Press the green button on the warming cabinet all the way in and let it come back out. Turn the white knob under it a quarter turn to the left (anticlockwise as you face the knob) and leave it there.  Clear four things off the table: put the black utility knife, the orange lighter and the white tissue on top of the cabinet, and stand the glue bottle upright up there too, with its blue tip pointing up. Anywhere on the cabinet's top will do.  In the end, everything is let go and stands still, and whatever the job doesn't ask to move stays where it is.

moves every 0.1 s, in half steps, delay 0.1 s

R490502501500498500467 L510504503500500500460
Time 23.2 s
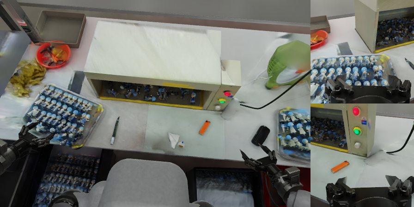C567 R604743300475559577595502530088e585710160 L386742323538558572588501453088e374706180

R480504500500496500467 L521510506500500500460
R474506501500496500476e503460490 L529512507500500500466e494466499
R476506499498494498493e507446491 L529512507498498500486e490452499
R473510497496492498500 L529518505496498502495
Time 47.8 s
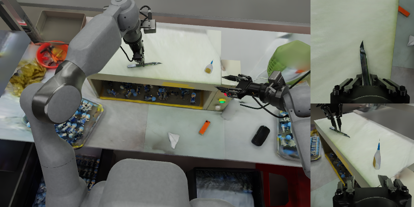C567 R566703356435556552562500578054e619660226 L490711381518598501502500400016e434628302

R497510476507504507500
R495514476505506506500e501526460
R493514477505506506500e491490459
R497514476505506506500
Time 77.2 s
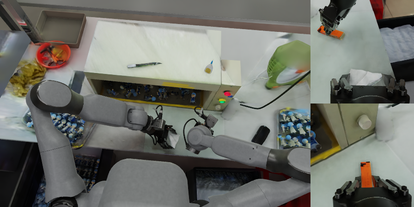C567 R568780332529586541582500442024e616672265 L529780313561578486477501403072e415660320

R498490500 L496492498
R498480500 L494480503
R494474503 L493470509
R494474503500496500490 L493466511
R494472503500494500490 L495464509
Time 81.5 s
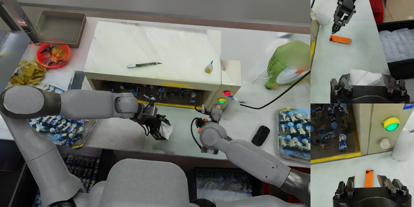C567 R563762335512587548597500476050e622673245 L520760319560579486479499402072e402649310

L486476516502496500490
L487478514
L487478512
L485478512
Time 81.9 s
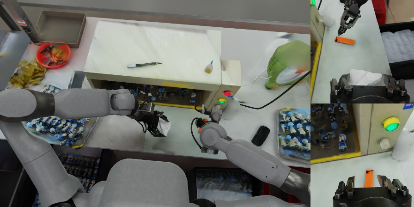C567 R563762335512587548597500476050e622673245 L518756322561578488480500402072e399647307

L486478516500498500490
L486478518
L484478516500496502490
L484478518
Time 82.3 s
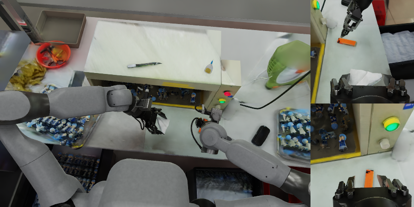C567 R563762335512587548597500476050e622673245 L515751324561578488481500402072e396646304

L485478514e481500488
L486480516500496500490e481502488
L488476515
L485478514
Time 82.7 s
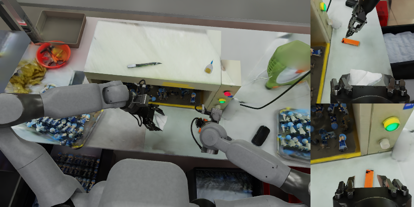C567 R563762335512587548597500476050e622673245 L512745327561578489483500401072e392645301

L486478518
L484480518500496500490
R497500490500504500500 L484478518
R494502483498506500500 L486478516
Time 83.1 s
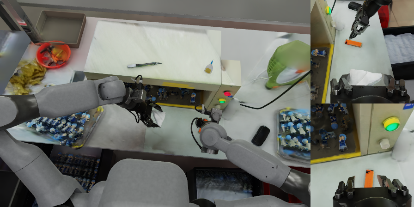C567 R563762335512587549597501475050e622673245 L510741329562578490484500401072e390644299

R491504477498508500500 L486478518502498502490
R494504479498508500500 L486480518
R494506481498508500500 L486480516500496500490
R496504484500510498500 L486480516
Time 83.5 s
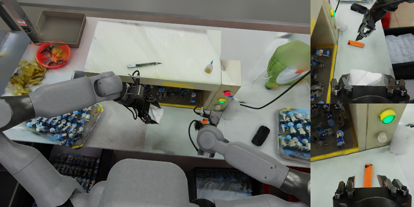C567 R562763331514587547595501470050e622672246 L508736332562578491485500401072e389642296

R496504486500508498500 L486478516
R495506491 L486478518
R497506494500504500500 L486478520500496502490
R499506494502504500500 L486478520
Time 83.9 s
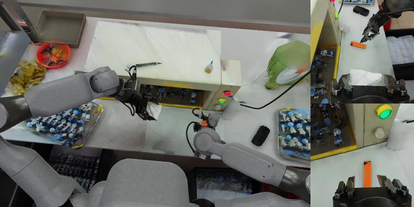C567 R561764329517587546594500465050e621671249 L506731334562578491486500401072e387641294

R499506494502504500500 L488478517500496500490
R499506492500506500500 L488478517
R499506492 L488478515
R499508494500504498500 L488476517502498500490
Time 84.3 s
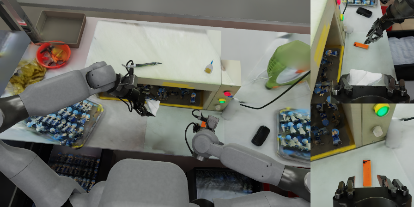C567 R561765328519586547593501462050e621671250 L504727337562578492488500401072e386640292

R502508498 L488476519e502482486
R502508498 L488478517500496500490e507480487
R502508500 L488480517
R502508500e495488507 L490482515
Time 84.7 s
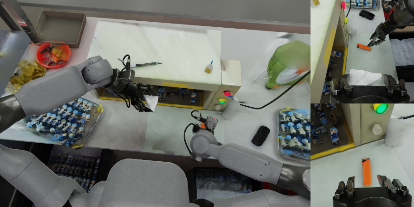C567 R561766327520586547592500461050e620671252 L502721340563577494490501401072e386638290

R502506502500502500500e495486509 L492484515
R502504502 L491488513
R502504500 L495494509
R502504500 L495494509500498502490
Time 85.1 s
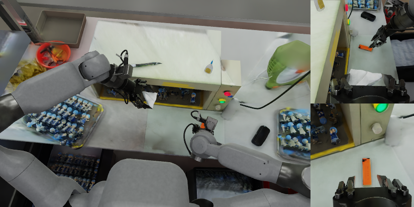C567 R561767327520586546592500460050e620669253 L501718342563577494490501400072e387636289

R502504502 L495492509e511484493
R502504502 L495490511e513482492
R502504502 L495492511
R502504504 L495494509500498502490
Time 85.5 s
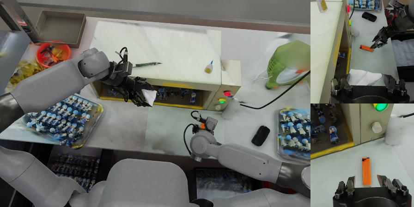C567 R561768327520586546592500460050e620669253 L500716344563578495490501400072e388635288

R502504504e495488507 L495494507
R502504502e495488507 L495496507
L496498504
L496500504
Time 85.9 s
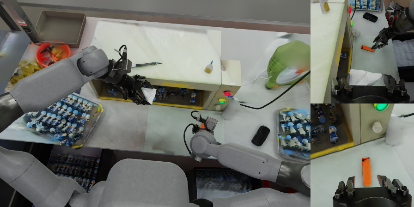C567 R561768328520586546592500460050e619668254 L500714345563578495491501400072e388634288

R500502502 L497498506
R502502504 L497496508498498500490e511488495
L497496506e511486495
R502502500 L495496507
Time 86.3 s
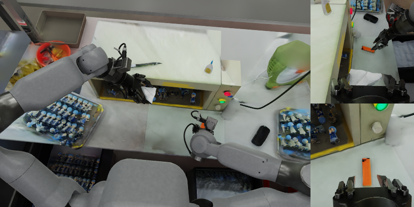C567 R562768328520586547592500460050e619668254 L500713346563577495492500400072e389633288

R500504500 L497496506
R500504502 L497496508
L497496506
R500502502 L497496506500498502490
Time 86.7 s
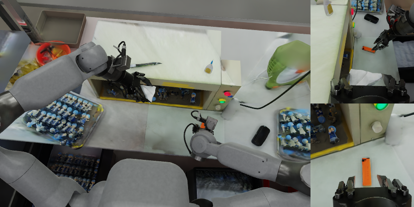C567 R562769328520586546592500460050e619668254 L500712346563577495492500400072e390632287

L496498504
L498500504
L498502502
L498504502
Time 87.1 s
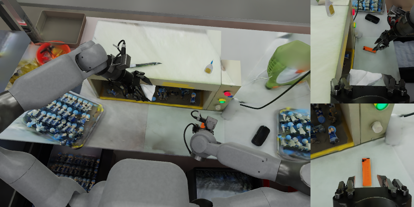C567 R562769328520586546592500460050e619668255 L499711347563578496492501400072e390632287

L498504500
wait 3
R504508504
R507516507500502500500
R509520509
R507518509
R507510505
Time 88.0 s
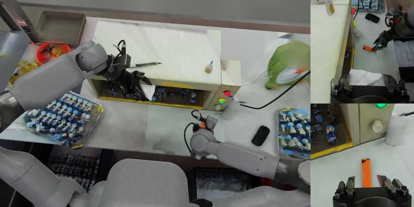C567 R563772330521586546591500459050e618668256 L499711347562578496493500400072e391632287

R504508504500502500500
R505510506
R505512506
R505512506500502500500
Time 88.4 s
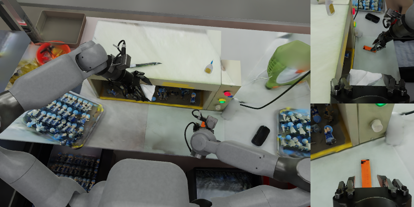C567 R564774331521586546591500459050e618669258 L499711347562578496493500400072e391632287

R503510506
R502510504
R504508504500502500500
R504506502
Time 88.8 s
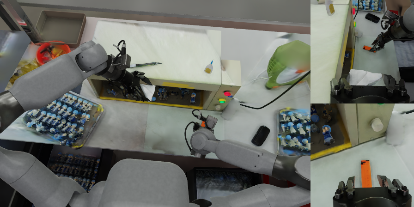C567 R564776332521586546591500458050e618669259 L499711347562578496493500400072e391632287

R502506504
R500506504
R502508504
R502508504
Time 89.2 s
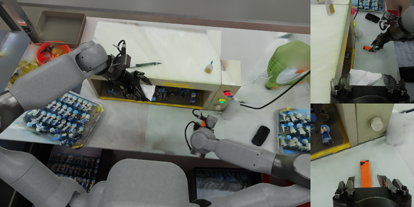C567 R565777333522586546590500457050e617669260 L499711347562578496493500400072e391632287

R502508504
R502506504
R502506504
R502506504
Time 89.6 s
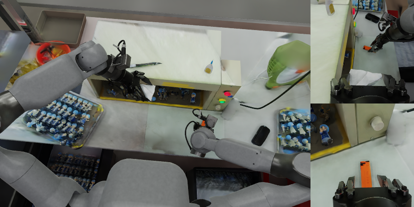C567 R565779334522586546590500457050e617669261 L499711347562578496493500400072e391632287

R502506504
R502504502
hold
hold
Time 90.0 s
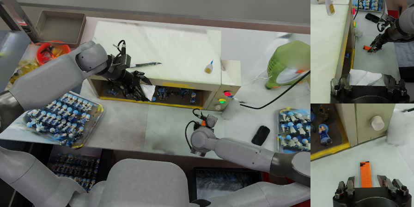C567 R566780334522586546590500457050e617670261 L499711347562578496493500400072e391632287

hold
R500500500500500500460
R500500500500500500460
R500500500500500500462
R500500500500500500478
